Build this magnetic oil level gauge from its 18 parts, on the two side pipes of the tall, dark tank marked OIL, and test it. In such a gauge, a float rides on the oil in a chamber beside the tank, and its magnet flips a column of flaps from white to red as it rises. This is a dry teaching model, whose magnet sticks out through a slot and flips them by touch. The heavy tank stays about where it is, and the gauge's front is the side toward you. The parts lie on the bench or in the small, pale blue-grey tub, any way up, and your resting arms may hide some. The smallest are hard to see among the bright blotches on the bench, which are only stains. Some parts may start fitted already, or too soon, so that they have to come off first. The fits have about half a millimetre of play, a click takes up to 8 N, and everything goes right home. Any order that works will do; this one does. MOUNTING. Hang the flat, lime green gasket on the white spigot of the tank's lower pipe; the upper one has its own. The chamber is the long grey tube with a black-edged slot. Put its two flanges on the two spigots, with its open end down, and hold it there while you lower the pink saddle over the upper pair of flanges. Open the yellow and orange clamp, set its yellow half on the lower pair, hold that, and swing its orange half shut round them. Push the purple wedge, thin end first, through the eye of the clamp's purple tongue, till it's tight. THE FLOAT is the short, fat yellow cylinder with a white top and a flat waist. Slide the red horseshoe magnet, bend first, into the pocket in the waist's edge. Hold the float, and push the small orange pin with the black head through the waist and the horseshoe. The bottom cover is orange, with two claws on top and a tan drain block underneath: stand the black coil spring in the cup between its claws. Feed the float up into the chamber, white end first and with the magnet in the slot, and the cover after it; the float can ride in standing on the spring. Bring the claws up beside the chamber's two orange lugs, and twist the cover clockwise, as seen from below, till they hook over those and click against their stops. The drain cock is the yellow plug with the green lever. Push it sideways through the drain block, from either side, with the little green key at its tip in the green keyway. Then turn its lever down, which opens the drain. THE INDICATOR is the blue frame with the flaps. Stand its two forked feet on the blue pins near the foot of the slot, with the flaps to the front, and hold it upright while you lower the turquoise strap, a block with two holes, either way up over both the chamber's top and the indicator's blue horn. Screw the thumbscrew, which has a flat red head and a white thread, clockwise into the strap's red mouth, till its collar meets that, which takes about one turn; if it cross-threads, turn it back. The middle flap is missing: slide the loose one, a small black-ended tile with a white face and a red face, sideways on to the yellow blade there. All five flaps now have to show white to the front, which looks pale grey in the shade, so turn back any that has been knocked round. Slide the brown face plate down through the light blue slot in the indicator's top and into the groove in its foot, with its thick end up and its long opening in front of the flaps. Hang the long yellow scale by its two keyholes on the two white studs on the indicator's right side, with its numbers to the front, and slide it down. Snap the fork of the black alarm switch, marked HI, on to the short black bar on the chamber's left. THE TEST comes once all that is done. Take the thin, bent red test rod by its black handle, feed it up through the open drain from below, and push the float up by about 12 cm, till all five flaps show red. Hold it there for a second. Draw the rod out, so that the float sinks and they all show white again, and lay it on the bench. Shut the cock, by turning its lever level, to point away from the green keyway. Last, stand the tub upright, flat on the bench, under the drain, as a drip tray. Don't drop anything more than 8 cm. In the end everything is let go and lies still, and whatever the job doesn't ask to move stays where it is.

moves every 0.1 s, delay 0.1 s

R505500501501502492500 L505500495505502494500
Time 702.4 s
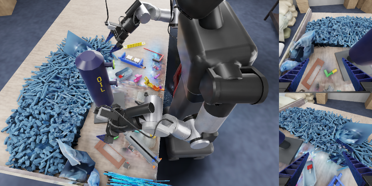C558 R446669442424559473465499594104e556639479 L452668313419558511512498599103e558664303

R510501501503505485500 L511501490510504488500
R516497501504504484500 L518500479509503487500e487487457
R524499501504504484500 L525501477507504486500e496484451
R516499501503503491500 L518503481503502490500
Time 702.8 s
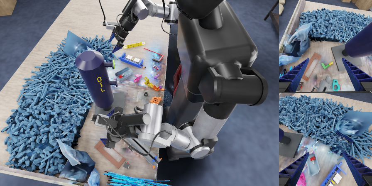C558 R454670443439577481473503596104e549634482 L461669308433570525518483597103e554661292

R519499500502502491500 L518502485502500491500
R529501503502503487500 L528504486502502487500e503484467
R524499503502502490500 L523502485500501489500e505481463
R525499503502503490500 L522505486498500488500
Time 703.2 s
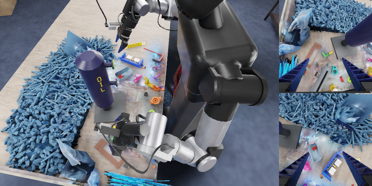C558 R463671444451586485477504597104e546629485 L469670302444578528517478596103e554655280

R532500503503504487500 L525506491497500486500
R527499502503503490500e497473513 L519503493497499489500e499482477
R528500502503503489500e497467514 L517503496496498489500e499476471
R531502504503503487500 L519506496495498488500
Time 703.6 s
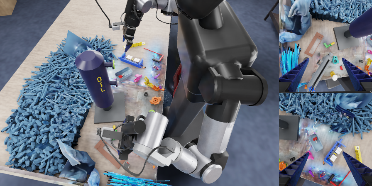C558 R476671445466593491484504599104e544622488 L479672299459588524512479597103e553648271

R526501503502503489500 L516504498496499490500
R521501502502503491500e495475507 L512503499496498490500e492474479
R517501502503502491500e493469507 L509503499495498491500e489473480
R514501503503502492500 L507503499495499493500
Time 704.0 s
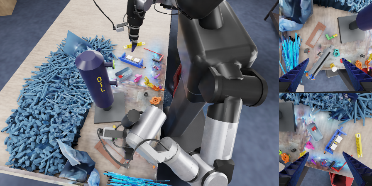C558 R484671446478597494488503599104e542614490 L484673299470594518508483598103e551640263

R511500501501502493500 L506502501497498494500
R509500501501501495500e496480503 L505501501498498495500e493482490
R507500502502502494500e492476502 L505501500497498494500e490478489
R507501502502503492500 L505502499496498493500
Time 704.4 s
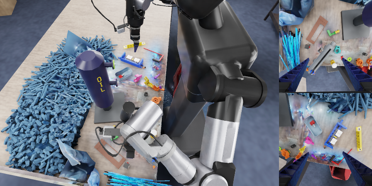C558 R489672447489599498491501600104e539607491 L487674299480597513503488599103e546632259

R506500501502503491500 L504501501496498492500
R506500500501502492500e486490496 L504501501496497492500e483481496
R503500499501501495500e492483499 L502501500497498496500e490480494
L502501500495497492500
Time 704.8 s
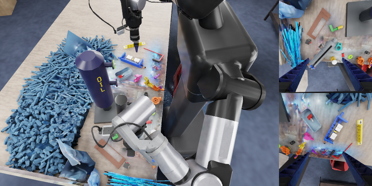C558 R492672447500600500494500600104e534603490 L488675300488599507500493600103e539625258

L504501501492495486500
L500500501495496491500e477479503
Re501492501 L499500498498498498500
Re501492501
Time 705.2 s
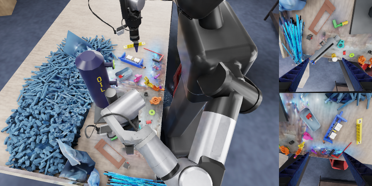C558 R492672447500600500494500600104e533601490 L489675300500600501495499600103e532619258

hold
hold
hold
L500504502503507501460
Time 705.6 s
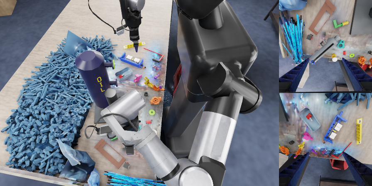C558 R492672447500600500494500600104e533600490 L489675300500600501494499600103e533618258

L500507503507514501460
L504510505508517502462e514489489
L505512507508516502481e515486488
L510515510508517502492
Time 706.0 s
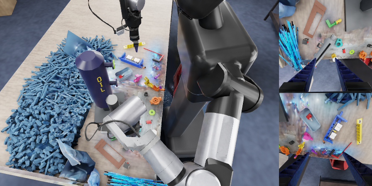C558 R492672447500600500494500600104e533600490 L489678302498599510514490599056e537617255

L512517514508516503500
L515518517508516504500
L515518519508517505500
L518519521507516505500
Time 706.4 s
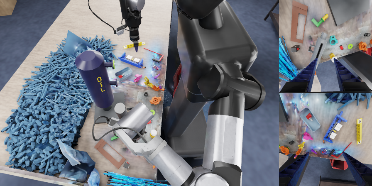C558 R492672447500600500494500600104e533600490 L495686309497597524541479589052e544618253

L519520523507516506500
L513512514505510503500
L513512514504509503500
L514516521506513506500
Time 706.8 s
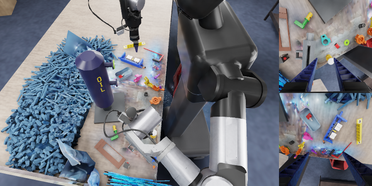C558 R492672447500600500494500600104e533600490 L500692316495595532556476579052e550621252

L516513517505510503500
L514512516504509504500
L515516521505513508500
L516513518505510504500
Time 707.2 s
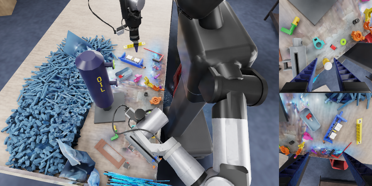C558 R492672447500600500494500600104e533600490 L505697323493592539568476569052e554624253

L515512518505510504500
L515516523506513508500
L515512517504509505500
L514511516504509506500
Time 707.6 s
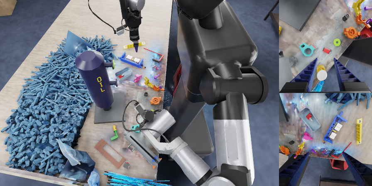C558 R492672447500600500494500600104e533600490 L512704332493588547580478555052e560629254

L513513521505512510500
L513510516504508505500
L510507514504508506500
L508509515504510509500
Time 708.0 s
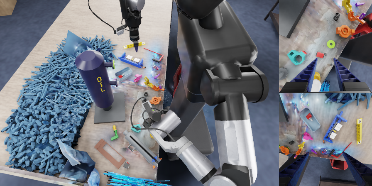C558 R492672447500600500494500600104e533600490 L515707338489584553588484544052e564631255

L510509512503508506500
L506507510503508506500
L504506510504508508500
L504506509503507507500
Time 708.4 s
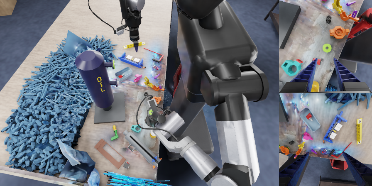C558 R492672447500600500494500600104e533600490 L518710344487580559595492531052e567633256

L503505505501504504500
L500504504501503503500
L499505503501502502500
L499505503500502502500
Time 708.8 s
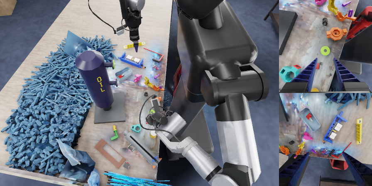C558 R492672447500600500494500600104e533600490 L519712347486577562597497526052e569634257

L499505504500502502500
L499505505501502502500
L498505504
L499503501
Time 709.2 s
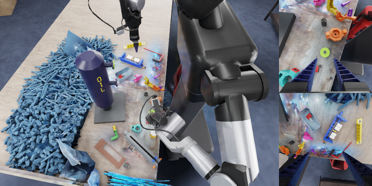C558 R492672447500600500494500600104e533600490 L519713348486576563597498524052e569635258

hold
hold
hold
L497506503499501502500
L496510506
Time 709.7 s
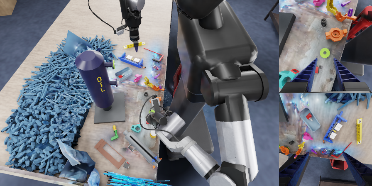C558 R492672447500600500494500600104e533600490 L518714349485577563597499524052e568636259

L497510507500502500500
L497507504
L498506504
L499506504
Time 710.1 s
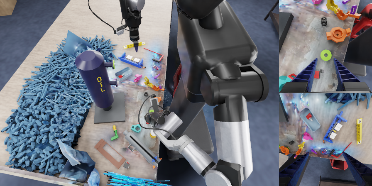C558 R492672447500600500494500600104e533600490 L517717351486577563598500522052e567639261

L499505504
L499505504
L499505504
L499505503
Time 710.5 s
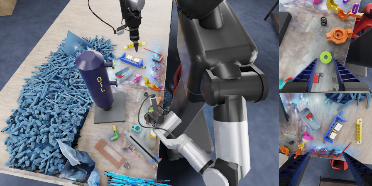C558 R492672447500600500494500600104e533600490 L517719353486577563598500522052e567641263

L499503502
L500501501500500501460
L500501500500500501460
L500502499499500500461
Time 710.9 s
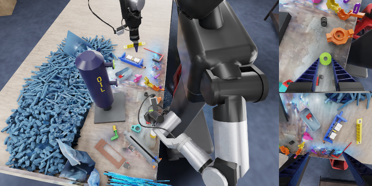C558 R492672447500600500494500600104e533600490 L516720354485576563597500522037e567642263

L500502499499500500464
L500501499499500500464
L501502499500500499464
L501502499
